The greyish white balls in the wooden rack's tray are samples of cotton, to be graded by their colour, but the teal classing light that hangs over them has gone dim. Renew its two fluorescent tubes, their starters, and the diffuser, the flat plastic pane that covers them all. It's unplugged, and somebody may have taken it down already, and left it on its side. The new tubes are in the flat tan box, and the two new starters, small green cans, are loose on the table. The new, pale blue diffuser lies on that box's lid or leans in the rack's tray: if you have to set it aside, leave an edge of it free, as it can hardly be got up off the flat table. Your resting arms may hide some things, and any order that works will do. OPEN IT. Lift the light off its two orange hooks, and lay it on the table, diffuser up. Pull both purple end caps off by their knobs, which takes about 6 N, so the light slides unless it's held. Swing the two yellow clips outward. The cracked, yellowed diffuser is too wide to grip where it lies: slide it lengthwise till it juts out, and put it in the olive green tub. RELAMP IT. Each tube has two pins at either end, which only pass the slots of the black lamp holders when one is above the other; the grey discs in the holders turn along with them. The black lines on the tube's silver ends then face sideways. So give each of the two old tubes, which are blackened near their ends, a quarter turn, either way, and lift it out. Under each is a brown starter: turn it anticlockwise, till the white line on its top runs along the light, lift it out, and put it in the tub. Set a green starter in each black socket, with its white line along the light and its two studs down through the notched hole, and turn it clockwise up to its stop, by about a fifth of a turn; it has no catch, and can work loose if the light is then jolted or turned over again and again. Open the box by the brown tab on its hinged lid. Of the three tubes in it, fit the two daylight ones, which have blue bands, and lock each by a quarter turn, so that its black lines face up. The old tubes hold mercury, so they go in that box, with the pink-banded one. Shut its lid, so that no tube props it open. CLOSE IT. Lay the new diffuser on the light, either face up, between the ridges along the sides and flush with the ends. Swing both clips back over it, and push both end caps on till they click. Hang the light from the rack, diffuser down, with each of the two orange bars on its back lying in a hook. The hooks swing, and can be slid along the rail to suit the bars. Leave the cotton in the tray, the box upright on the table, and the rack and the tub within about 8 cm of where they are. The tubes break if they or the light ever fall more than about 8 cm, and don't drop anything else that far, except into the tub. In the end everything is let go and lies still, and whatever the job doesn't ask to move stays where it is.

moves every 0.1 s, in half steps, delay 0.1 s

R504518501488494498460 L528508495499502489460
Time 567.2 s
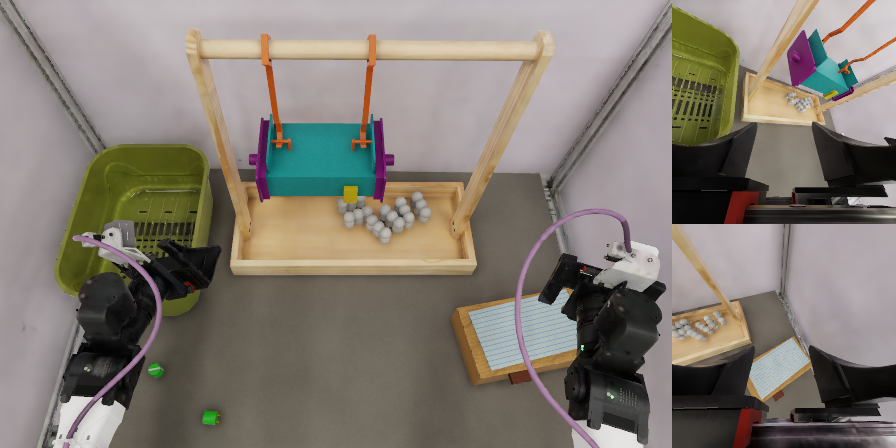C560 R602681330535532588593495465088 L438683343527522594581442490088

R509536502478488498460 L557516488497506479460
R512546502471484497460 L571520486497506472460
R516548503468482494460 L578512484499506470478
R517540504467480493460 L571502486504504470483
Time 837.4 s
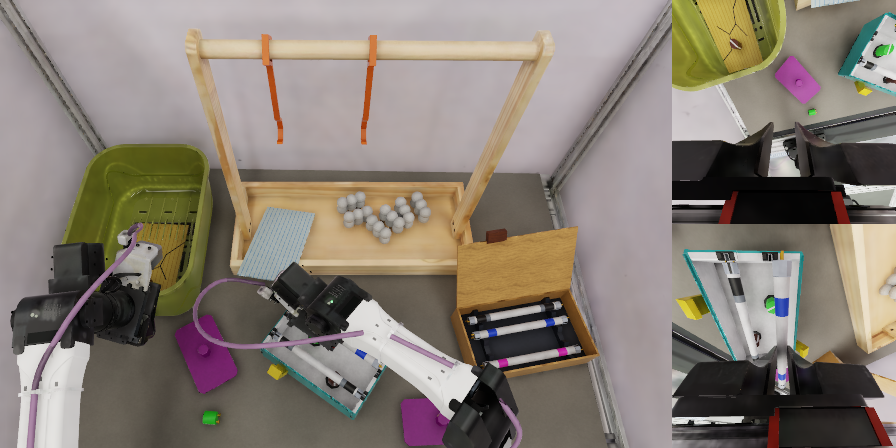C560 R497729319489596526556485581015 L415702316511591539596500474034

R493542489494494498490
R495540488494496498490
R495536488494496498490
R495532488494496498490
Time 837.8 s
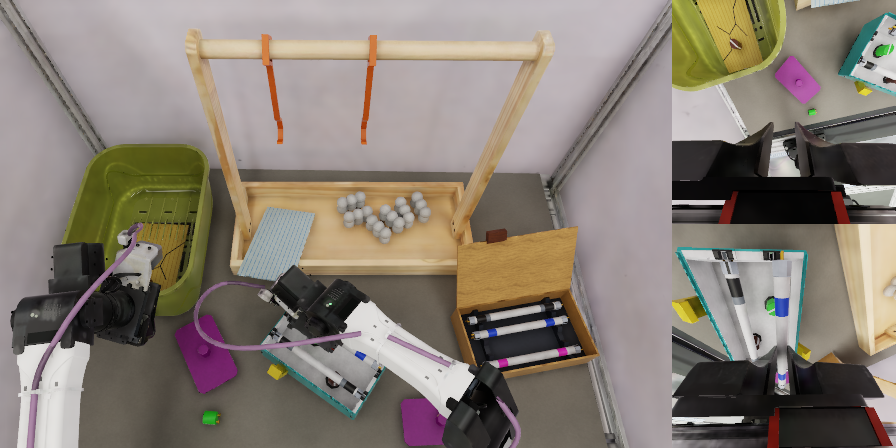C560 R497731319489596526556484581015 L415702316511591539596500474034

R495528488494496498490
R495528488494496498490
R496524489494496498490
R496518492494496498490
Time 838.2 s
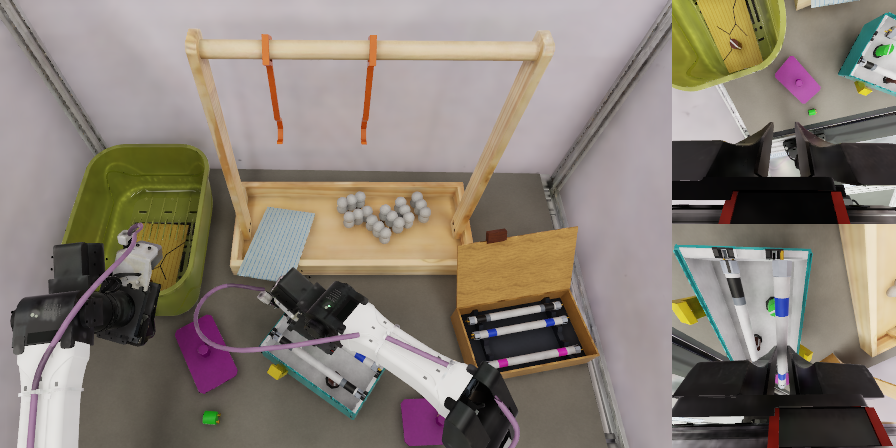C560 R496733319489596525555485582015 L415702316511591539596500474034

R497512497
R498508499
hold
hold
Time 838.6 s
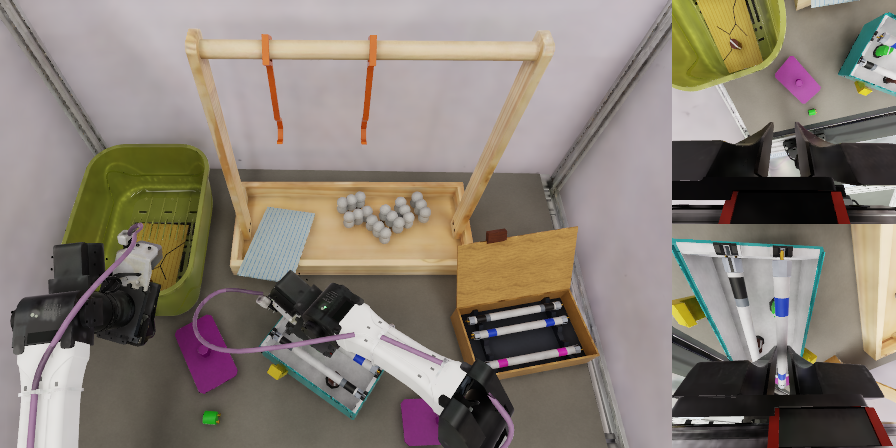C560 R496735318490597523554486583015 L415702316511591539596500474034

R502496501
R502496501
R502496501
R502496501
R502496501
R502496501
R502496501
R502496501
R503496503
R502498504
R503498505502502501490
R504500508
R505500507
R503500505
R502502504500502500490
R502506504
R502510504498502499490
R502512504
R502516504
R500520503497502497490
R500520503
R500518503
R500516503
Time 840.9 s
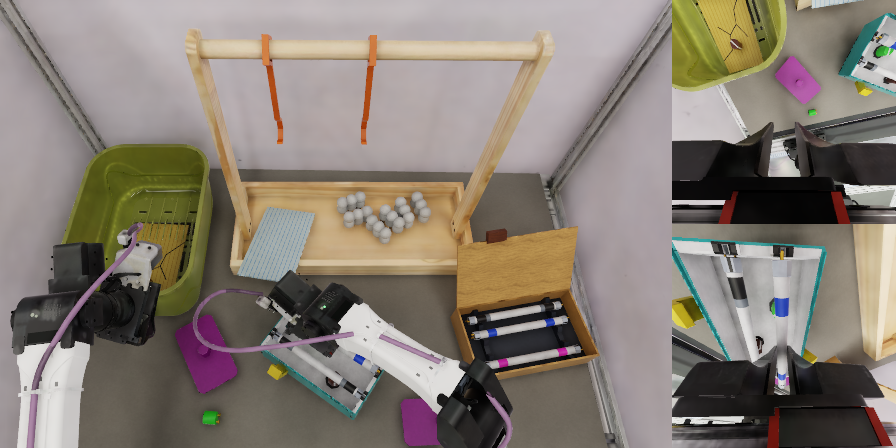C560 R496736318490597522554486583015 L415702316511591539597500474034

R500510503
R500510503
R499508502
R497504500
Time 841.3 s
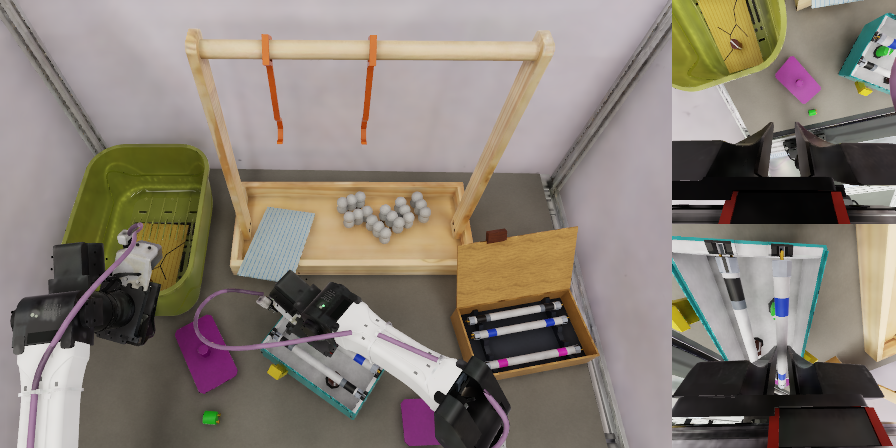C560 R496737318491597521554487583015 L415702316511591539597500474034

hold
hold
hold
hold
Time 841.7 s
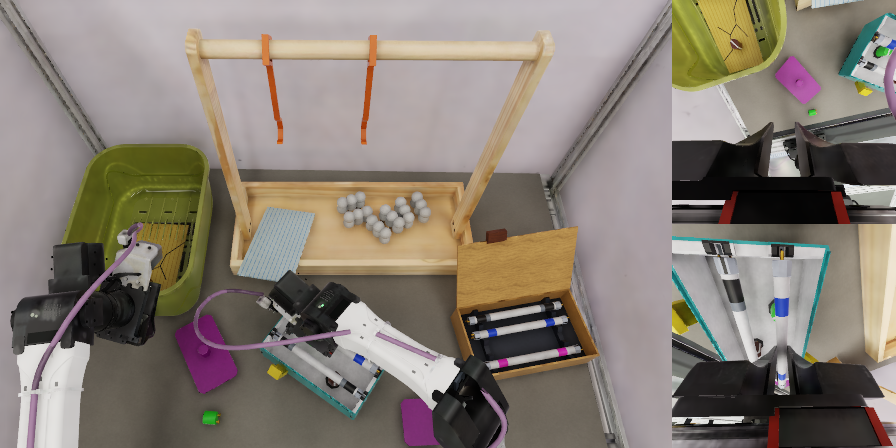C560 R496738318491597521554487583015 L415702316511591539597500474034

R496500502500500503490
R493500505502500507490
R492502506502500507490
R493504505504500508490
R493504505504500511490
R492506506504502514490
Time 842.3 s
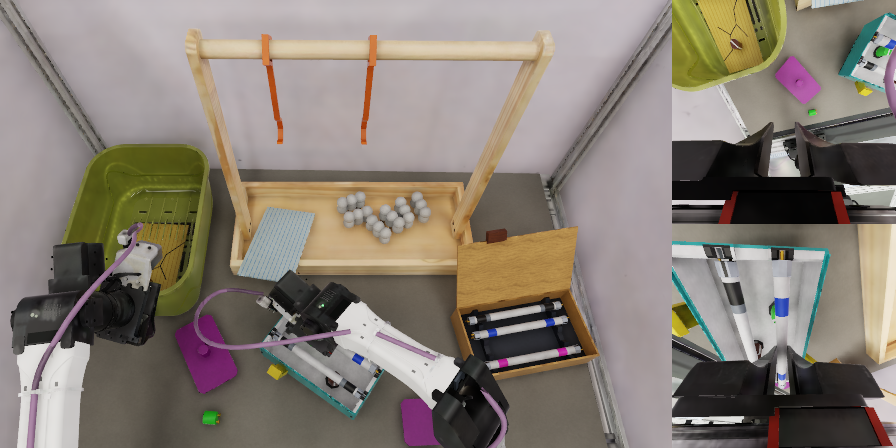C560 R495739319490597521554487583015 L415702316511591539597500474034

R493500505504502514490
R497496503505502512490
R497496503504500511490
R499498502504500508490
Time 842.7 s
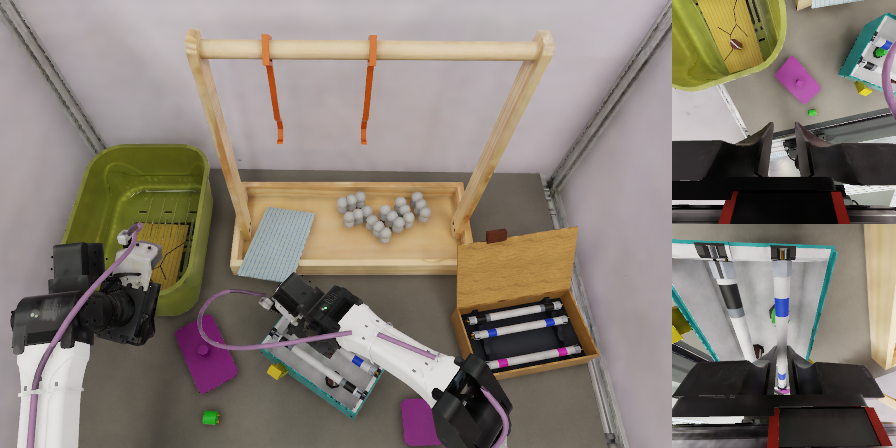C560 R495742319487597521555489583016 L415702316511591539597500474034

R502502501503500505490
R503506500
R503504500
R503504500
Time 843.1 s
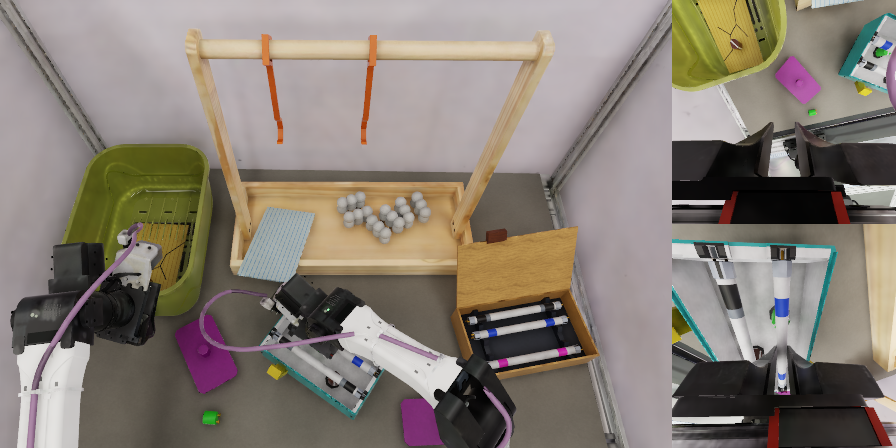C560 R495742319486597522555489583016 L415702316511591539597500474034

R503504500
R503504500
R503504500
R503504500
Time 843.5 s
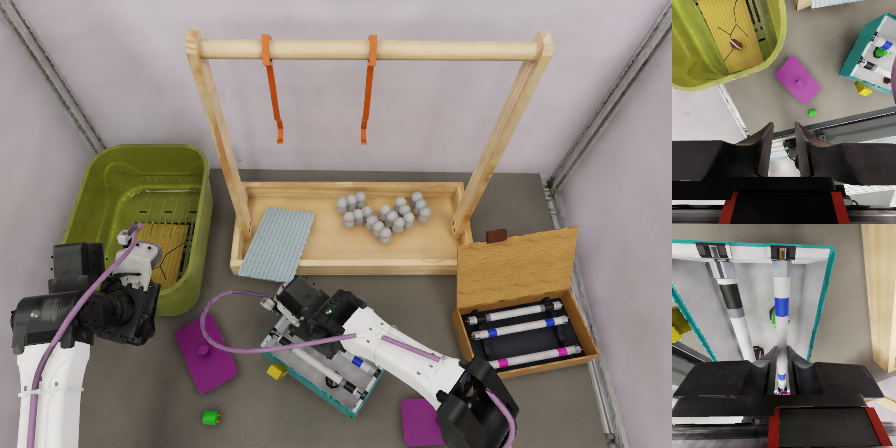C560 R495742319485596523555489583015 L415702316511591539597500474034

R503504500
R503504500
R503504500
R504504498
R503504500
R503504500
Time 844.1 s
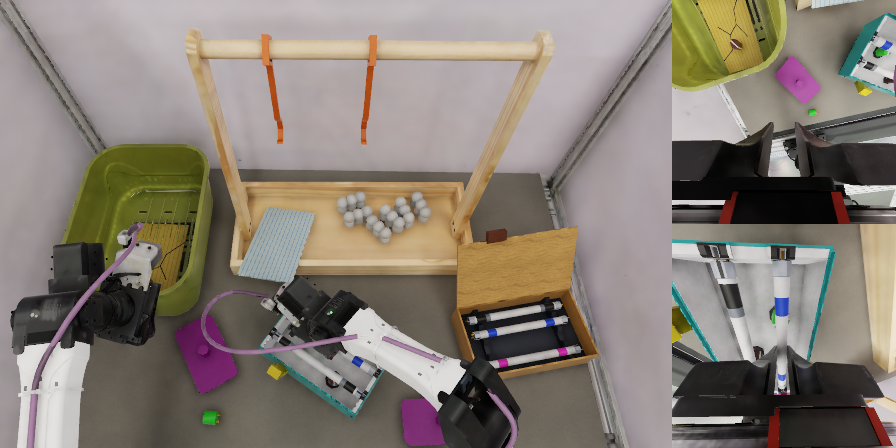C560 R495742319484596523555489583015 L415702316511591539597500474034

R503504500
R506500505512504489490
R510496513527506481490
R508494515540506474490
R515492520552508465490
R515490520556510464490
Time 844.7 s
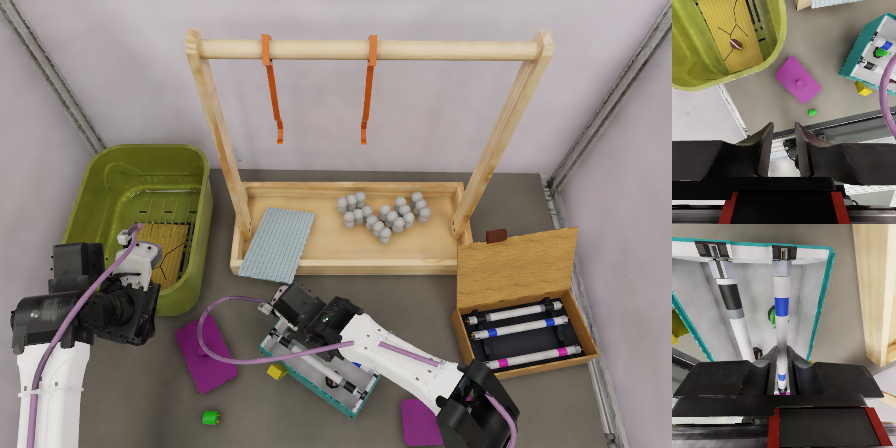C560 R495742319489594531554479581015 L415702316511591539597500474034

R515488520559510463490
R508494509553506464490
R503500500551502464490
R503500500537502471490
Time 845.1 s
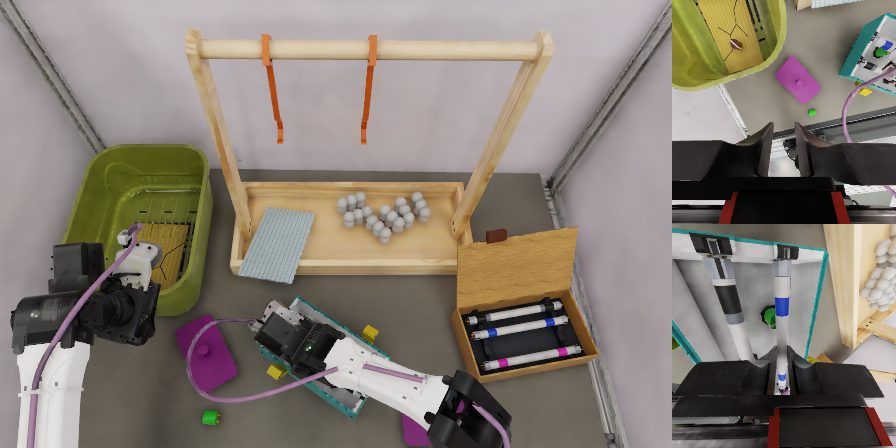C560 R496742319505583555548450572015 L415702316511591539597500474034

R503500500524502481490
R503500500512504489490
R503502500505502494490
R503502500505502494514
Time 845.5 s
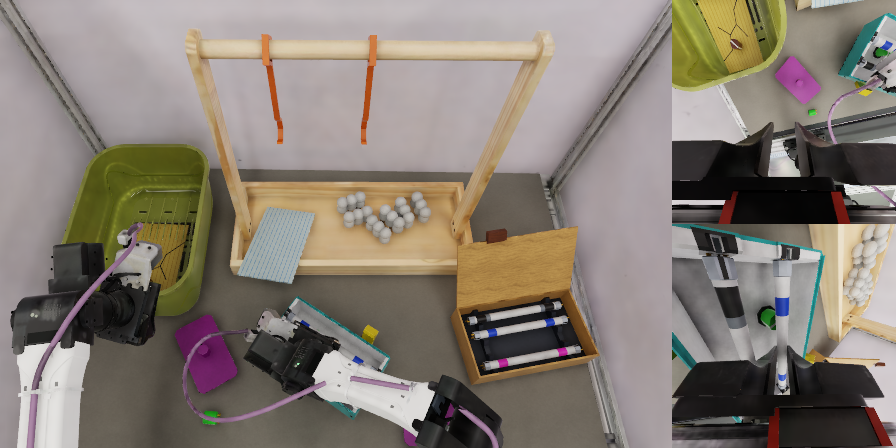C560 R496742319510578562545441567015 L415702316511591539597500474034

R503502500505502494512
R503502500504502495511
R501494498
R498490496
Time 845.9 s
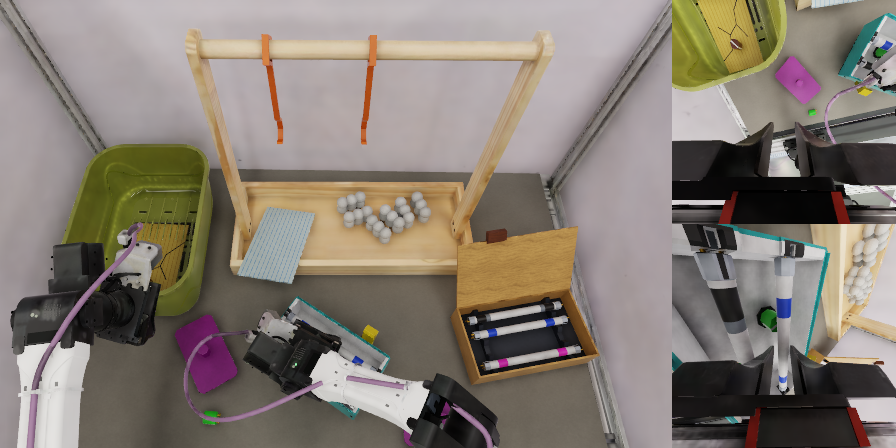C560 R496744320512577562544439566026 L415702316511591539597500474034

R497490497
R497484482497500500500
R497476466492498501500
R496478468492498501500
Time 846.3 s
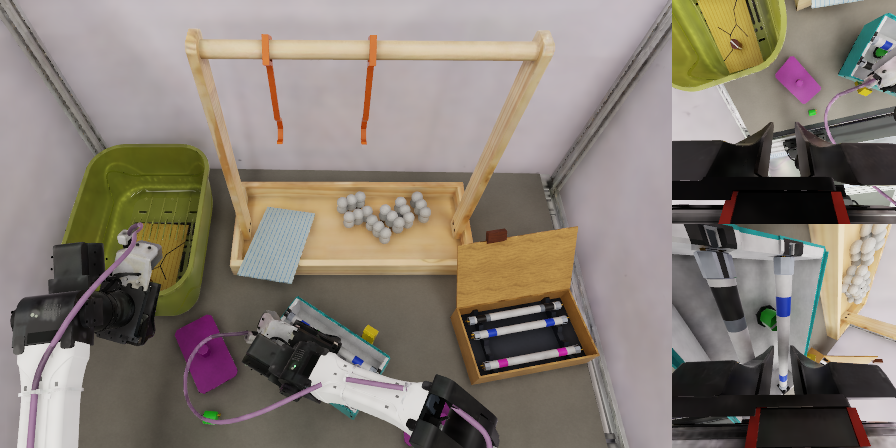C560 R496743319513576563544438565026 L415702316511591539597500474034

R490480474477496512500
R486484483463496526500
R485484487451496537500
R483480486443496544500
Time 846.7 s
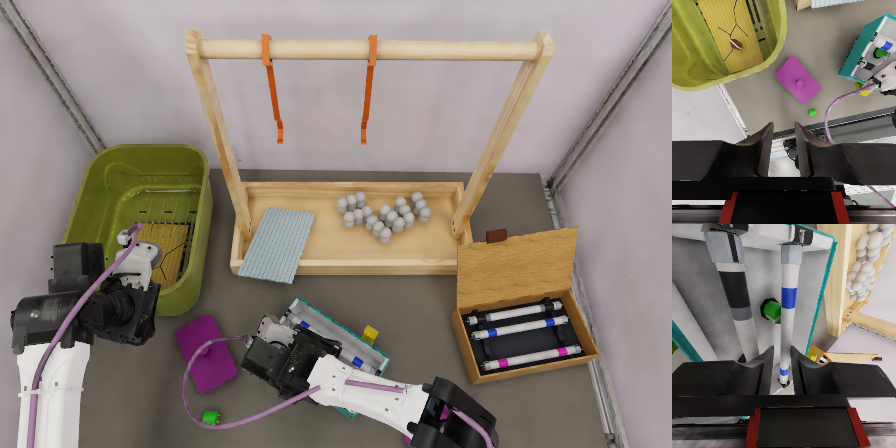C560 R497743317513580559544442569026 L415702316511591539597500474034

R482478485442494545500
R479474485444490545500
R477468486446490546500
R477460486448488547500
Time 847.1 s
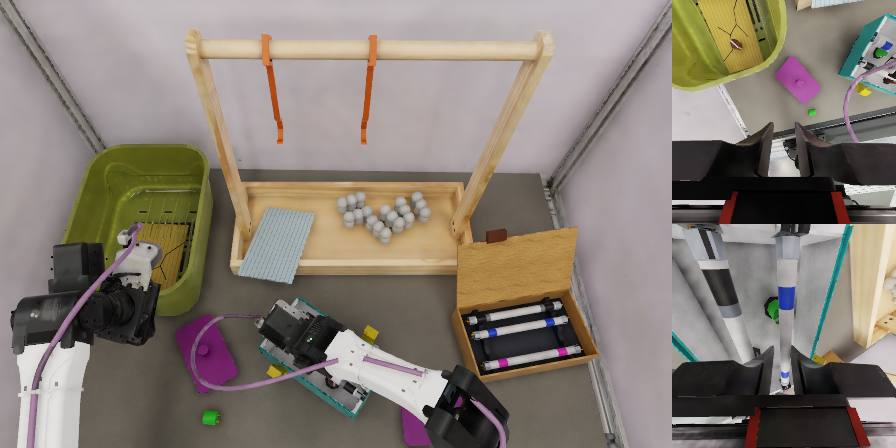C560 R498744316502593537553468578026 L415702316511591539597500474034

R476456488450488547500
R478454489452488548500
R480454493453490547500
R480456496456490547500
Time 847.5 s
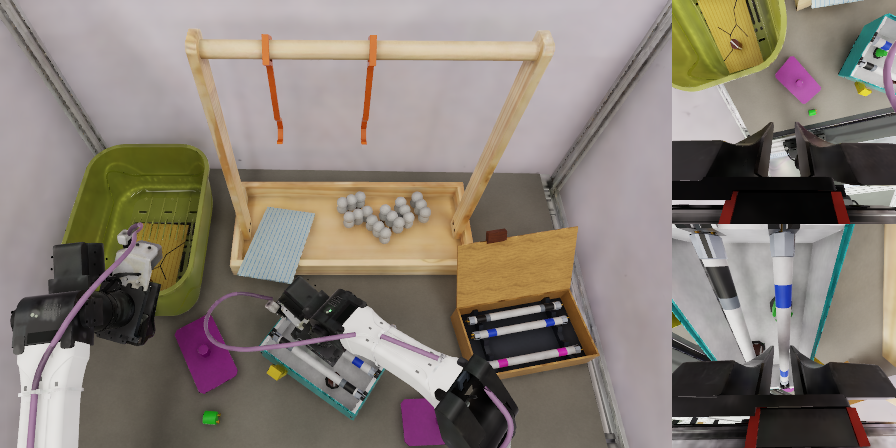C560 R498743316485598512558499582026 L415702316511591539597500474034

R482462500460492542500
R483474502464490537500
R484484500468490533500
R486486501469490531500
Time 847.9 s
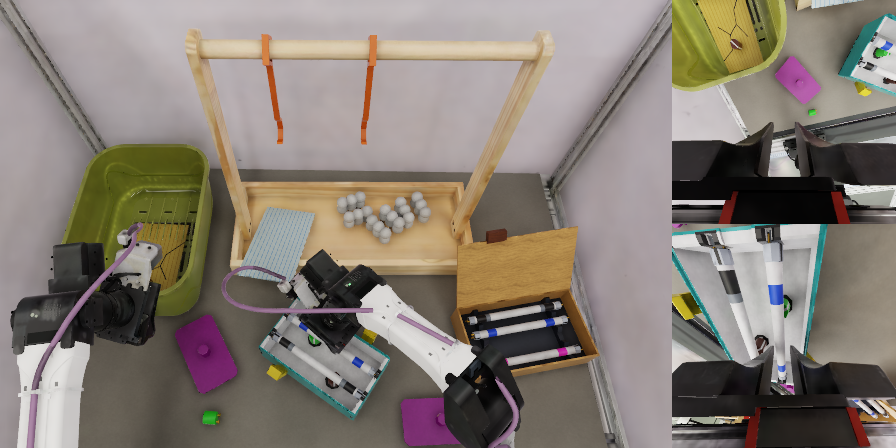C560 R498740318473596499558517579026 L415702316511591539597500474034

R488482505472492531500
R486478507476494532500
R486478507483494527500
R486476507491492524500
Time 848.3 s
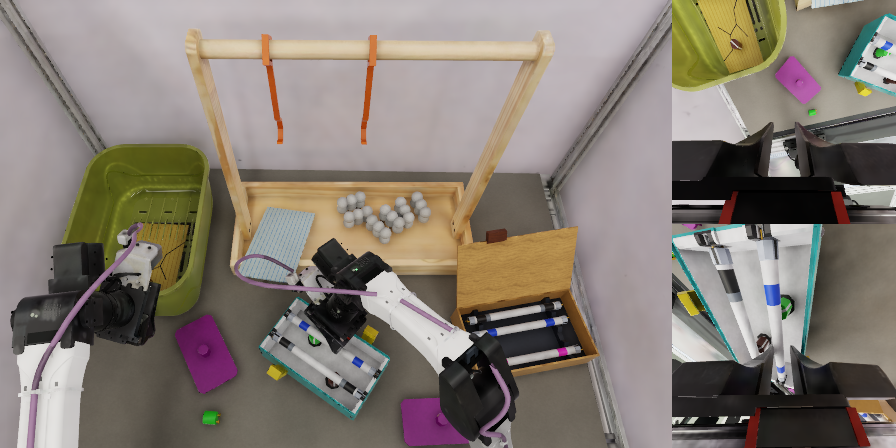C560 R499741318465593486557532576027 L415702316511591539597500474034

R486476507496492517500
R486476507499492517500
R486476507499494517500
R486478507499494517500
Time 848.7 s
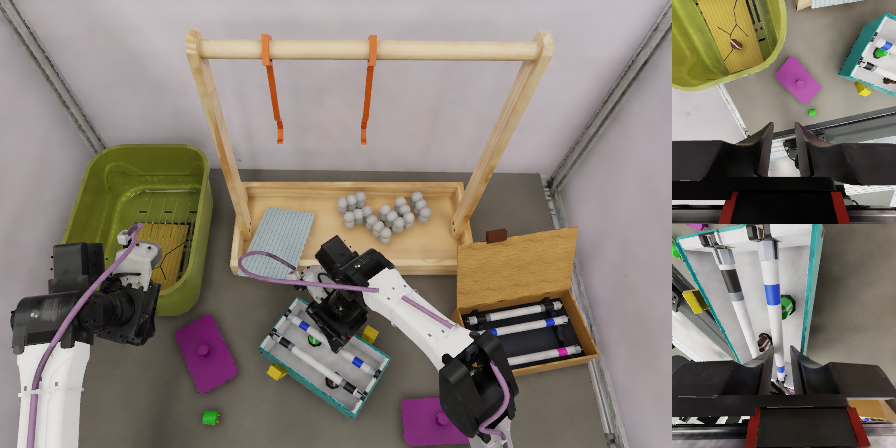C560 R498741318463592484556535575027 L415702316511591539597500474034

R488480505498494514500
R490486502498496512500
R491492498498496506500
R497498495
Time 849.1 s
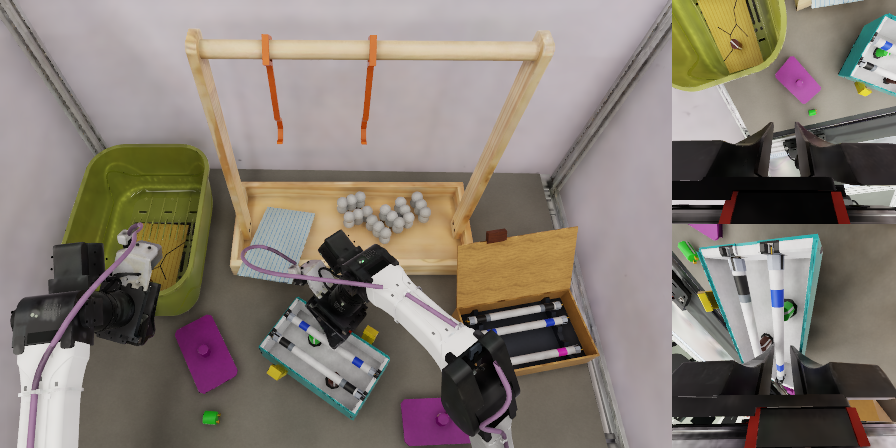C560 R497739319458589484552538576027 L415702316511591539597500474034

hold
hold
hold
hold
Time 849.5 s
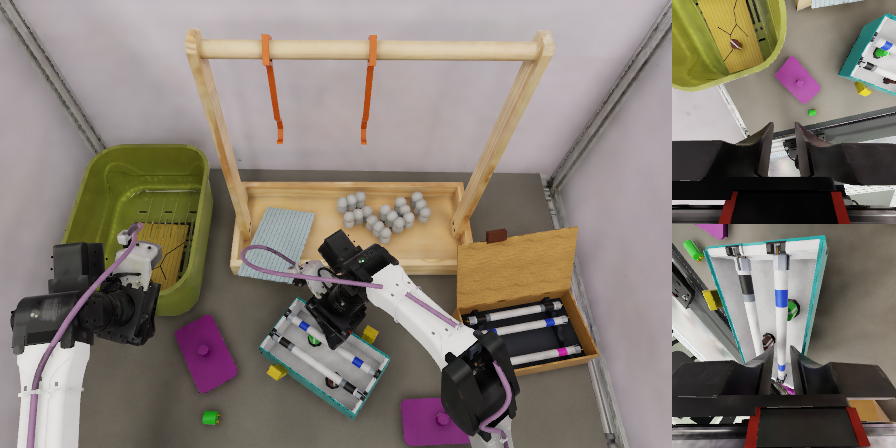C560 R497738319457589482551540576027 L415702316511591539597500474034

hold
R493510502505502497500
R486518504510502498500
R484524497509502495500
R485530490509500492500
R493528486505500491500
R498520493504502493500
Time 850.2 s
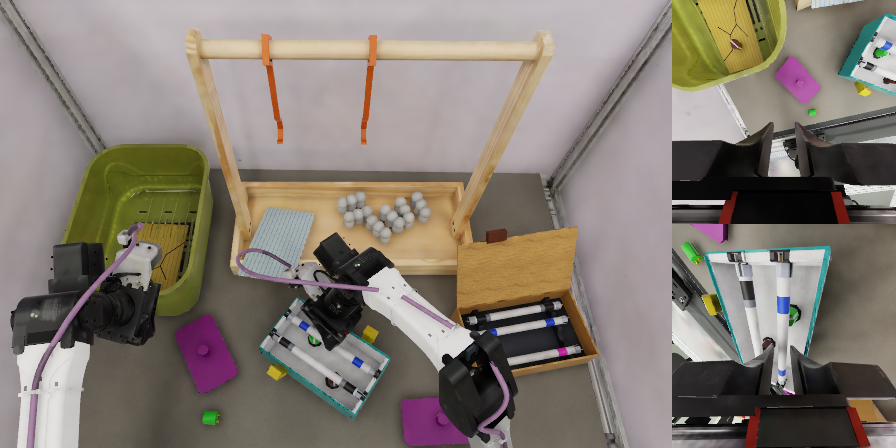C560 R495740318458589484550538578027 L415702316511591539597500474034

R503516500504504495500
R504514501504504495500
R506514499502504494500
R506514499502504494500
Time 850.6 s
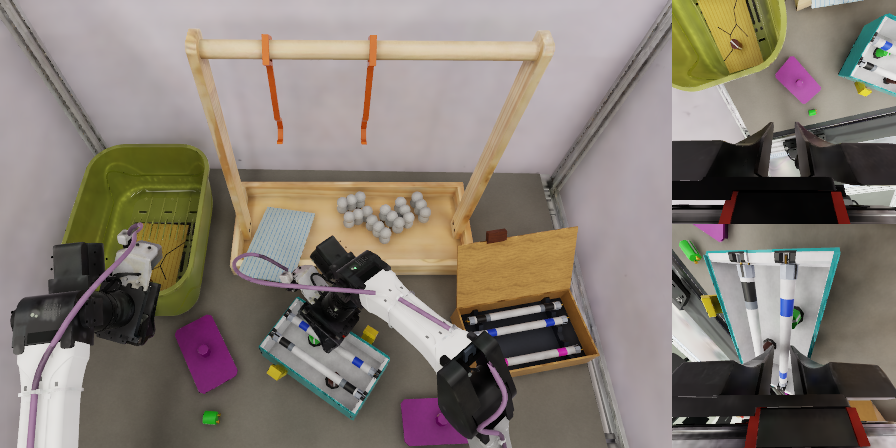C560 R494741318458589484549537579027 L415702316511591539597500474034

R504510498502504494473
R503506500503504497473
R500500500503502500483
R498500499503500500485
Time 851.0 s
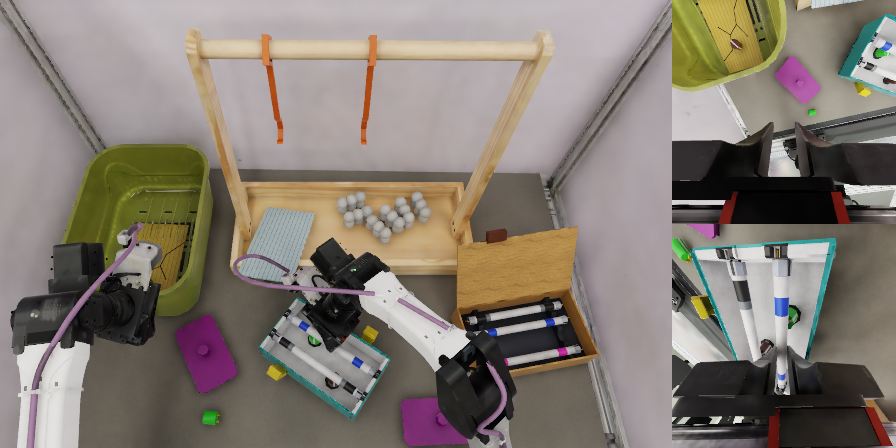C560 R495742318460590485552536578015 L415702316511591539597500474034

R498500499503500500485
R498500499501500498485
R504502508513502490490
R506504518528506482490
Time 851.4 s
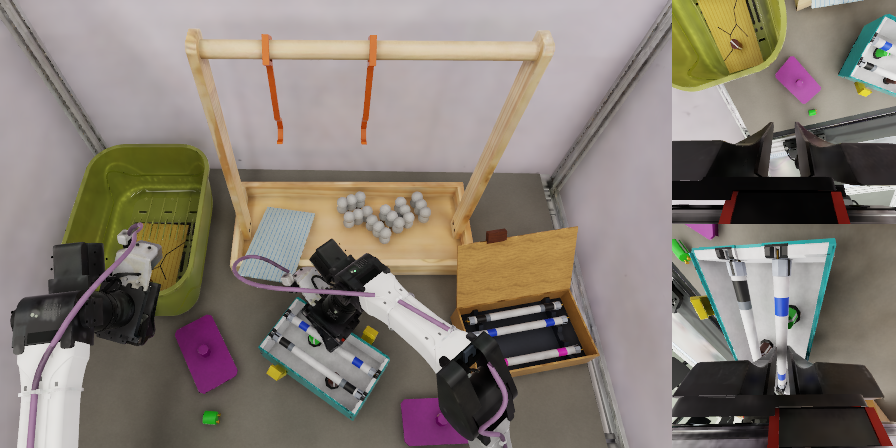C560 R495742318461591486552534578015 L415702316511591539597500474034

R508502522540506474490
R511502525547508469490
R512500526551508467490
R512500526552508465490
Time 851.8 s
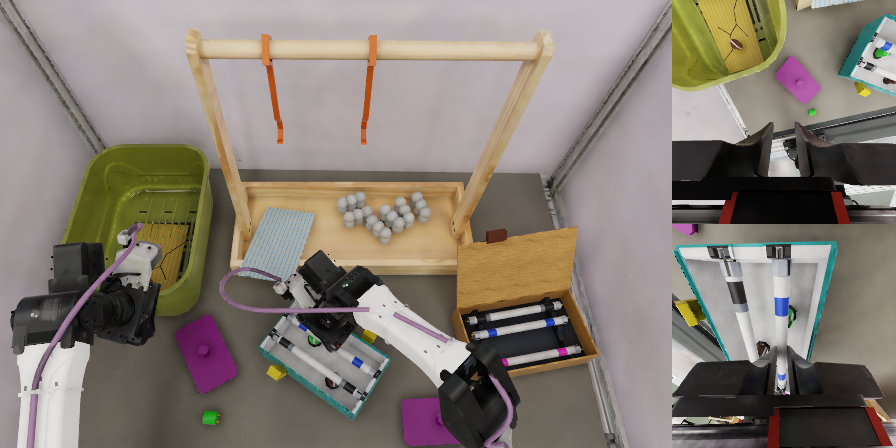C560 R495742318471596502555515582015 L415702316511591539597500474034

R512498526555508465490
R512496526555508465490
R512494526554508467490
R512492523554508467490
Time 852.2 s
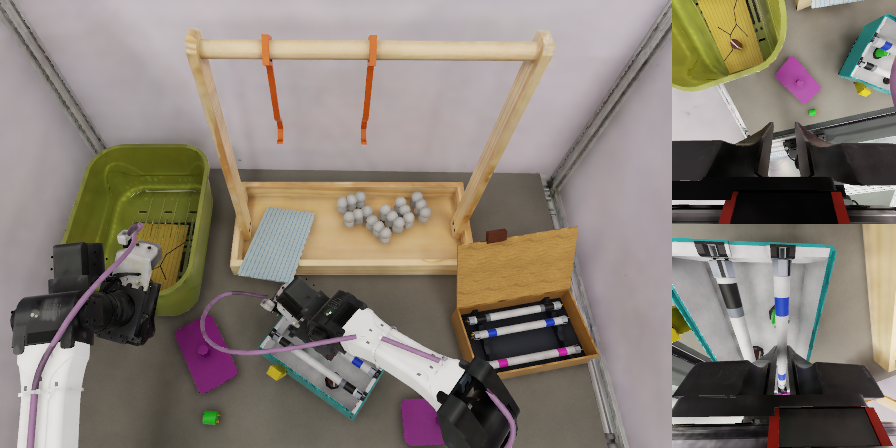C560 R495742318487596526555485582015 L415702316511591539597500474034

R512490523554508467490
R512488523557508466490
R507494511551504467490
R500502503548502467490
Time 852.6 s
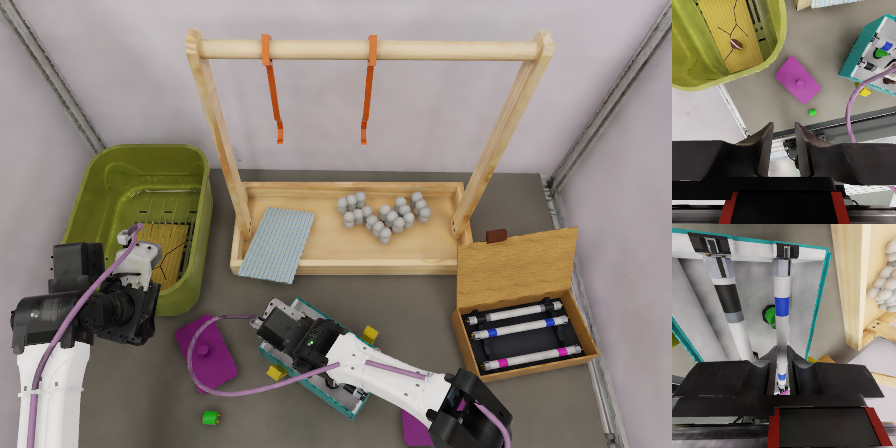C560 R496742318503586550549455574015 L415702316511591539597500474034

R501502506536502475490
R501502508523502485490
R502502510511504493490
R502502510505504497490
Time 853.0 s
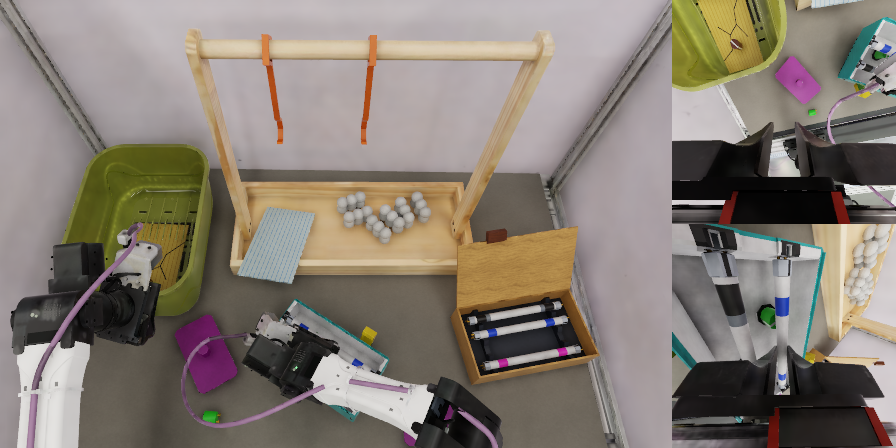C560 R495742318510578562544441568015 L415702316511591539597500474034

R502502510504504495514
R502502510504504495512
R502502510504504495511
R501496508
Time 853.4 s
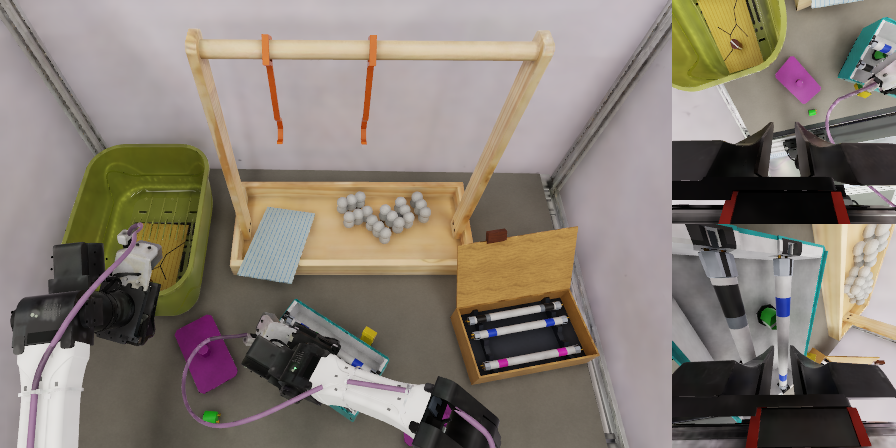C560 R496743318512577562544440567026 L415702316511591539597500474034

R498492506
R497492503
R499484486494498501500
R499478470490498500500
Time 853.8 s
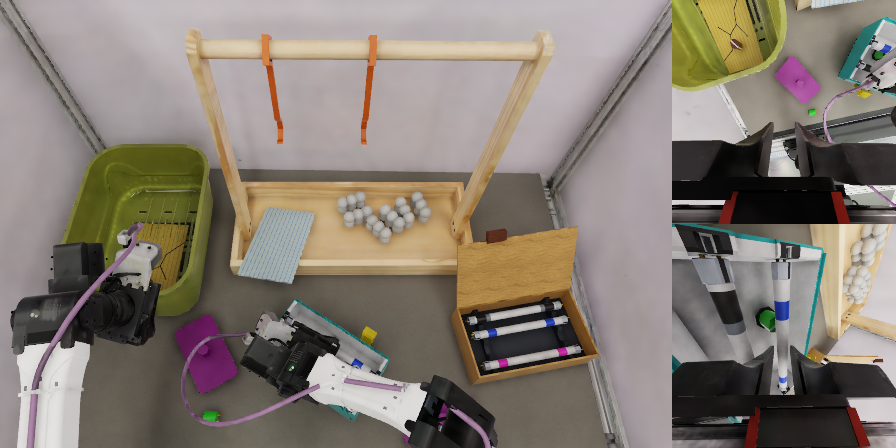C560 R495743319513577563544439566027 L415702316511591539597500474034

R500480469490496500500
R495486472478494511500
R492494478464494522500
R494492485453494531500
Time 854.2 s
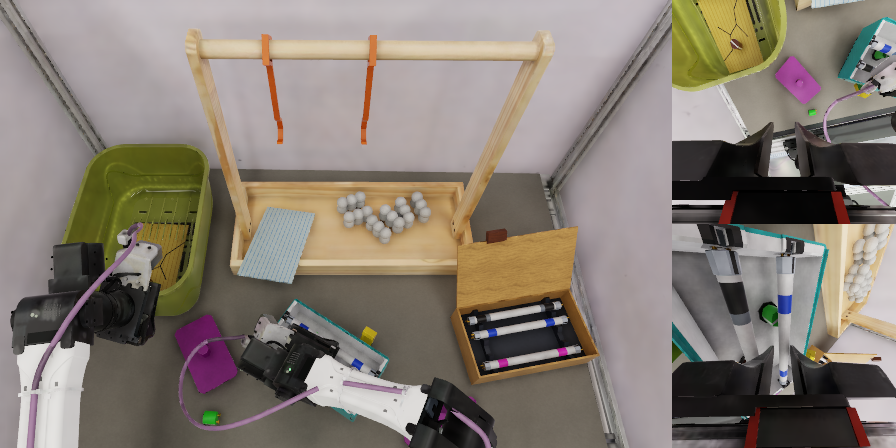C560 R495742316513578561543441568027 L415702316511591539597500474034

R494484485445494538500
R494480482443492541500
R488472480443490544500
R487468479444488545500
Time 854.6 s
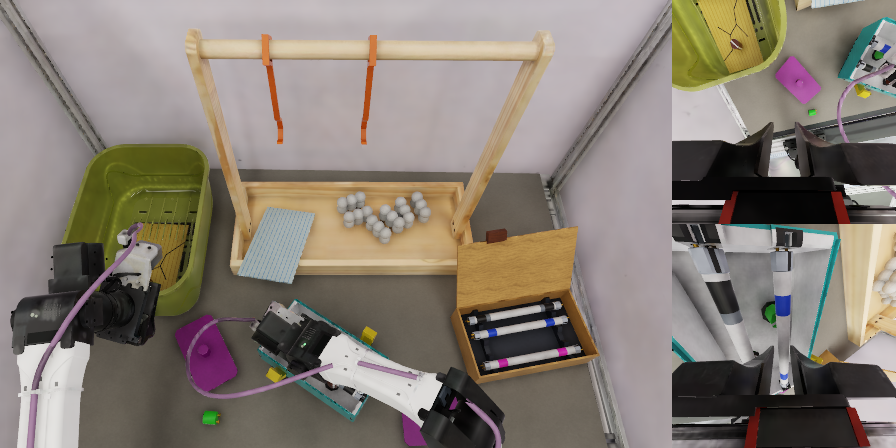C560 R496743317501592539553466578027 L415702316511591539597500474034

R485468477447486545500
R487466479449486543500
R487466479450486544500
R487466484456488541500
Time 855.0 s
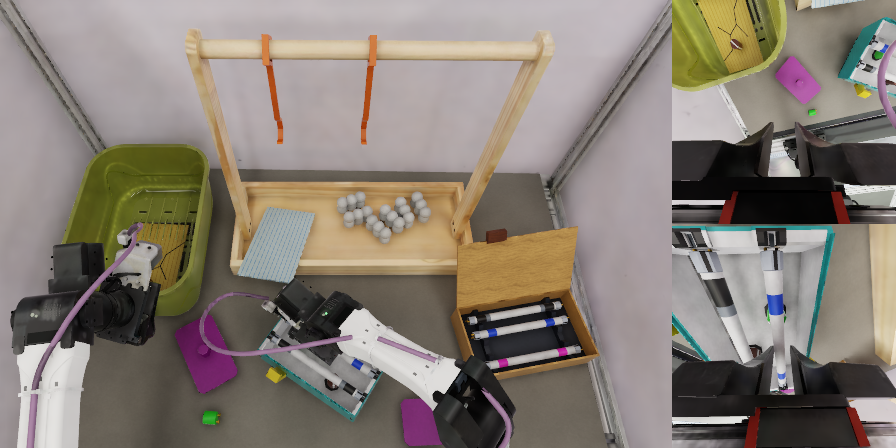C560 R497743318488597520557490581027 L415702316511591539597500474034

R490472487462490536500
R492476488467490530500
R494484492470490527507
R494492495470490527507
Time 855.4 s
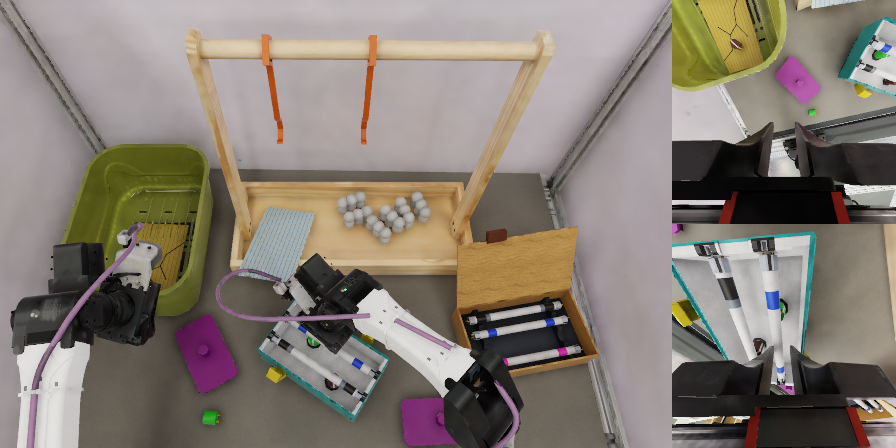C560 R497739319475597506559511580027 L415702316511591539597500474034

R495498493468490526505
R493498486475490521500
R493496486483490514500
R493496486491490511500
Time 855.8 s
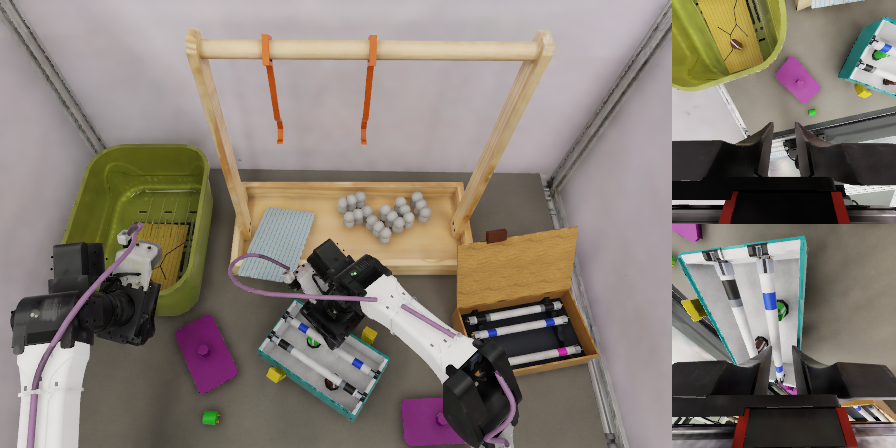C560 R497739320467594495558524578033 L415702316511591539597500474034

R493496489492490509500
R493496489492490509500
R493496489492490509500
R493494489494492511500
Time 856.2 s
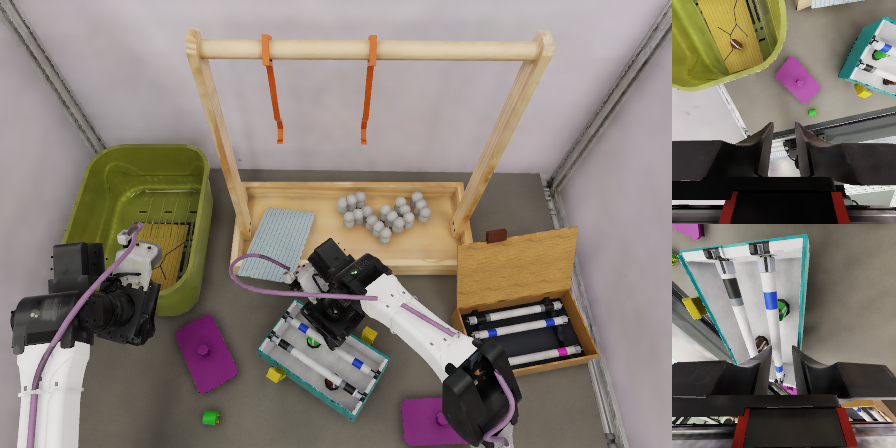C560 R497739319466594494556525579033 L415702316511591539597500474034

R492494491496494507500
R494494492498496506500
R495496496
R498496499
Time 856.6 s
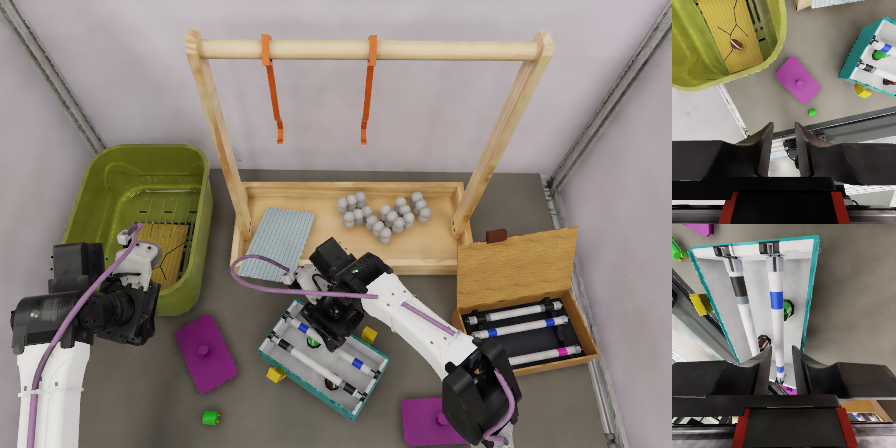C560 R497739318463593490553529580033 L415702316511591539597500474034

hold
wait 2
R496506502507502498500
R487514503512502495500
R487520497514500493500
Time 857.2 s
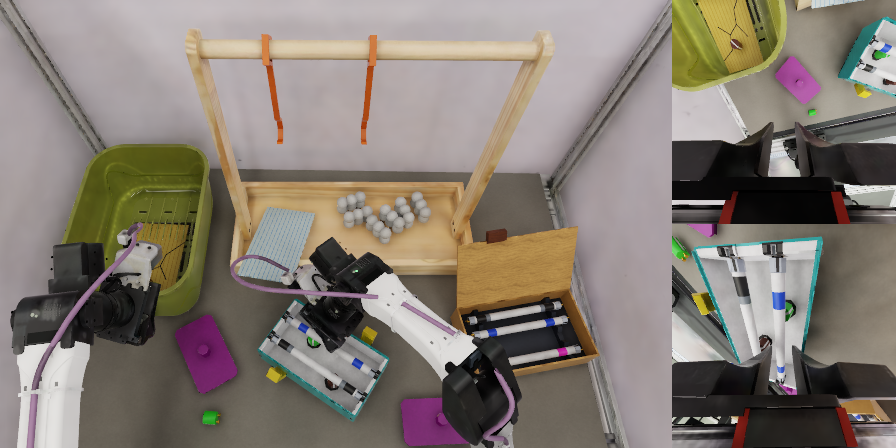C560 R496739318463592490552530580033 L415702316511591539597500474034

R489528488512498489500
R493524486508500491500
R498514496506502492500
R502510504507506495500
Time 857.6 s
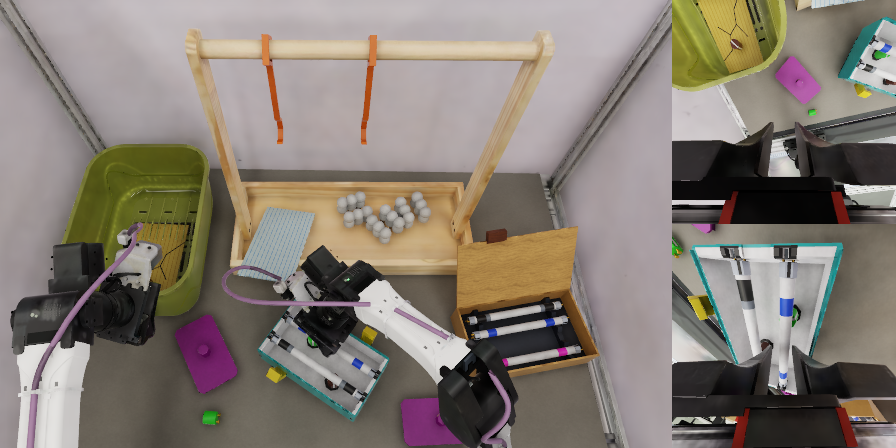C560 R494741317465593492550526582033 L415702316511591539597500474034

R503508505507506495500
R505508504505506497500
R506508502504506495500
R504506501503504497467
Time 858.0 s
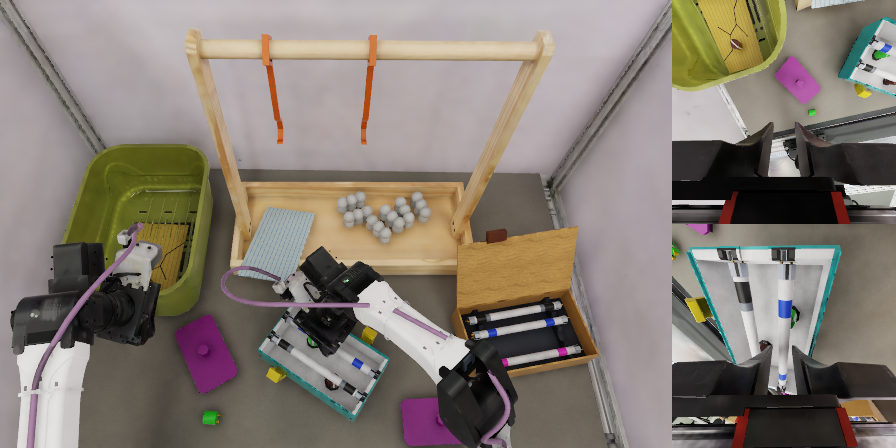C560 R494742317466594493551525582033 L415702316511591539597500474034

R500498503504502498467
R499496502503502500478
R498496499503500500485
R500496500502500501485
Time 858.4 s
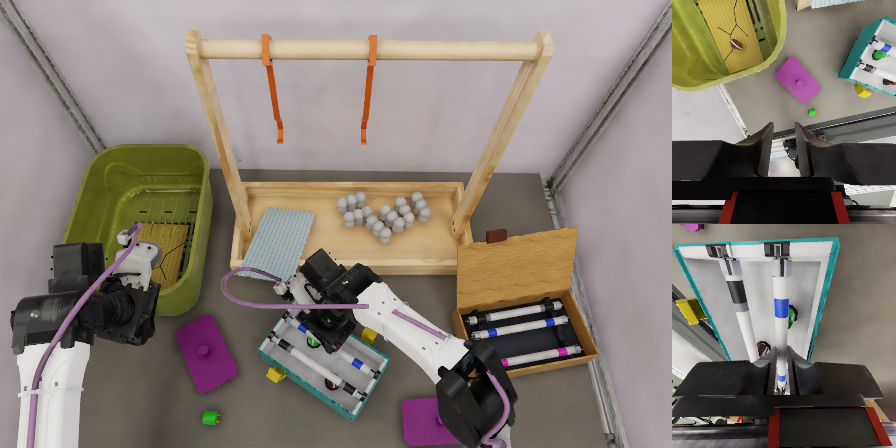C560 R495743317467594495553523582015 L415702316511591539597500474034

R500496500502500501485
R502498510514502493490
R506498518528506485490
R506498521540506476490
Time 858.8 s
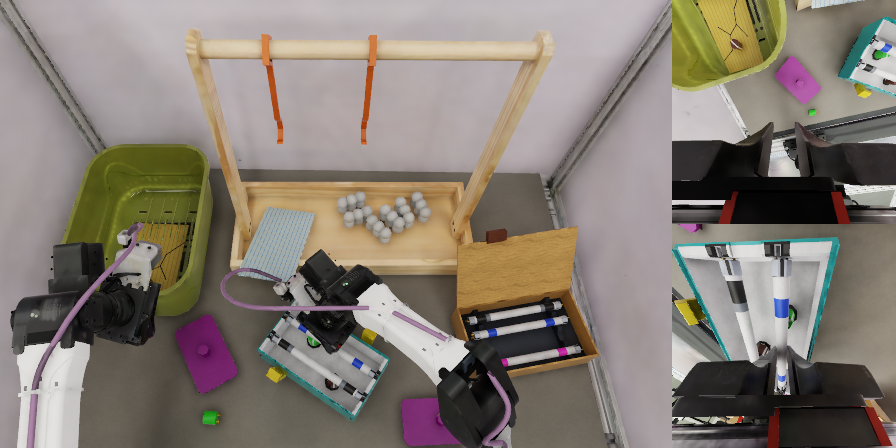C560 R495743317469595497553520582016 L415702316511591539597500474034

R508496522546506473490
R508496522546506473490
R508494522546506473490
R501496511538502477490
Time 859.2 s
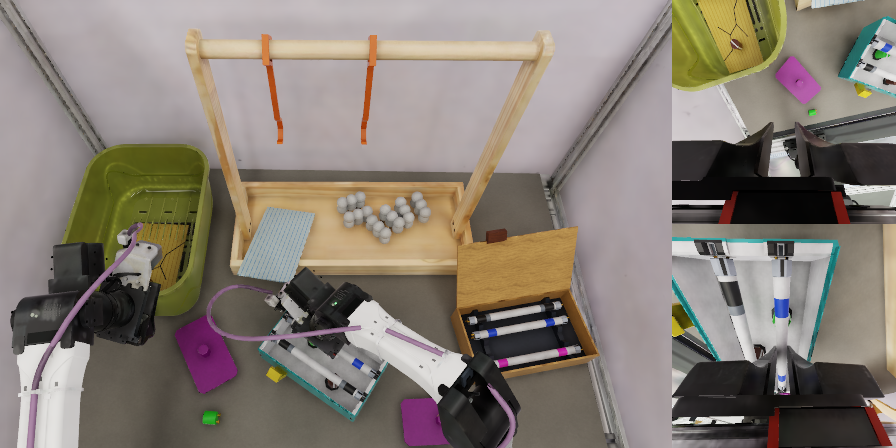C560 R495743318481597516555497584016 L415702316511591539597500474034

R497496503531500482490
R497498500521500487490
R499498502514500493490
R499498502507500498490
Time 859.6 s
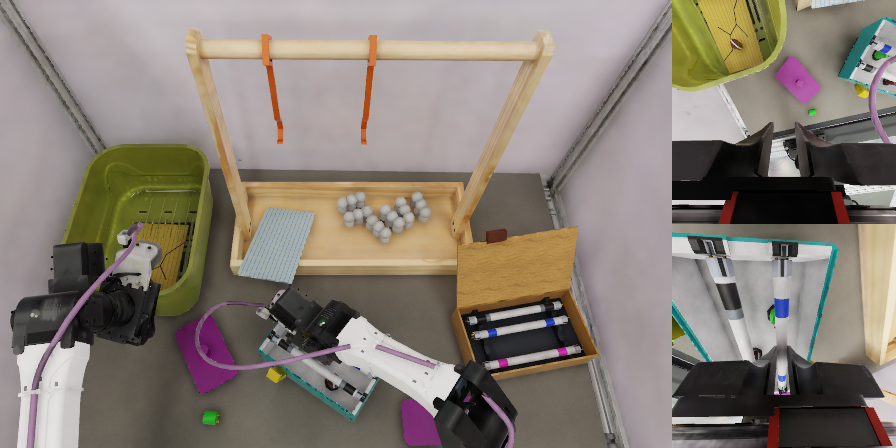C560 R495743318490595530553479582016 L415702316511591539597500474034

hold
hold
R499498502501500498519
R499498502500500500519
